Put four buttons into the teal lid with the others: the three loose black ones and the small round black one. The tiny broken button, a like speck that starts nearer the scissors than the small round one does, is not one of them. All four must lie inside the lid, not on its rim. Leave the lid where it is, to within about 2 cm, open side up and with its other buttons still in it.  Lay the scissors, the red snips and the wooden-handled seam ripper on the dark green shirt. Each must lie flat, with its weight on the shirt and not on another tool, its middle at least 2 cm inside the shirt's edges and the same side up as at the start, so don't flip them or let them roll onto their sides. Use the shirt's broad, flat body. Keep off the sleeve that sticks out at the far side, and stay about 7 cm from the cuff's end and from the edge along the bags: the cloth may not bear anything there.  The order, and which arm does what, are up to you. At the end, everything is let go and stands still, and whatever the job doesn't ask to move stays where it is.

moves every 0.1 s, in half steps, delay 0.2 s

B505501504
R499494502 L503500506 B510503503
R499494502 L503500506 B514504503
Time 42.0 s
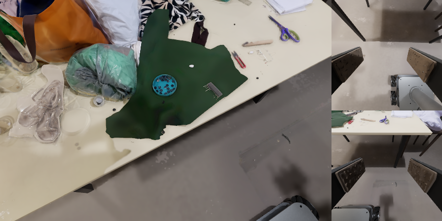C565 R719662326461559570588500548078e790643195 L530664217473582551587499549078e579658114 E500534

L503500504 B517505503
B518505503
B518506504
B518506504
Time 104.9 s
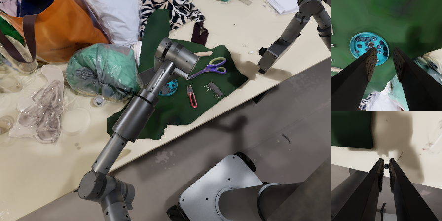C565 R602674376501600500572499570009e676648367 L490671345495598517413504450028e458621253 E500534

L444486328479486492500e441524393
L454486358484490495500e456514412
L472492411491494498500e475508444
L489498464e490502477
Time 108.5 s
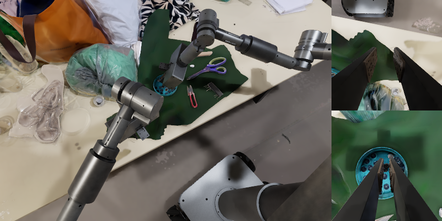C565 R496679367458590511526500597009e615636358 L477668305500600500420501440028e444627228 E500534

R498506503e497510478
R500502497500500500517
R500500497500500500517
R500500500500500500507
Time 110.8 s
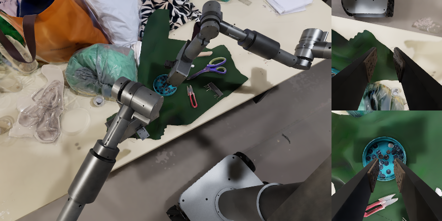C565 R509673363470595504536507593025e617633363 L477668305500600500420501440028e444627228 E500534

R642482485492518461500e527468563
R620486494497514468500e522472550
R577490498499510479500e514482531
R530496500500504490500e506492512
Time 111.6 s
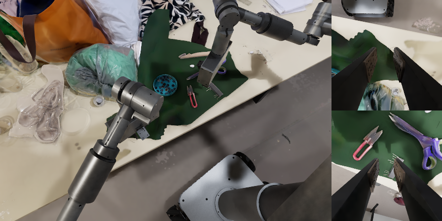C565 R541669358500600500552500585025e622626377 L477668305500600500420501440028e444627229 E500534

hold
hold
hold
hold
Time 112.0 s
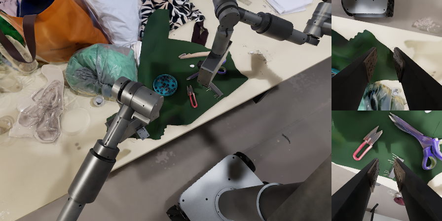C565 R541669358500600500552500585025e622626377 L477668305500600500420501440028e444627229 E500534

hold
hold
hold
hold
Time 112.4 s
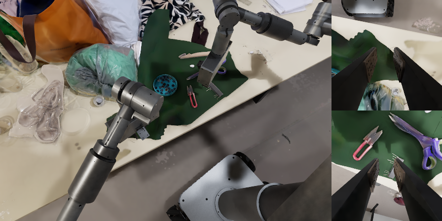C565 R541669358500600500552500585025e622626377 L477668305500600500420501440028e444627229 E500534

hold
hold
hold
hold
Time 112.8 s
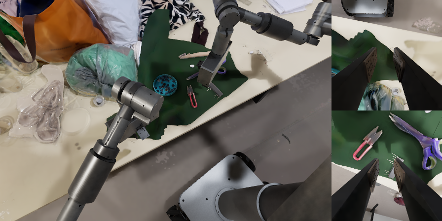C565 R541669358500600500552500585025e622626377 L477668305500600500420501440028e444627229 E500534

done
